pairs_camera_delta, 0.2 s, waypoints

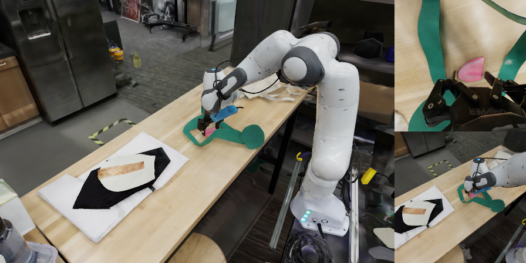R 67 2 1311, 0 77 63, -81 36 -45, 83. Camera 838, 1 -78 -63

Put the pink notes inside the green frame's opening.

position x=+2 y=-16 z=-13 rotation rx=-0.3 ry=-0.1 rz=-0.1 grip=-1
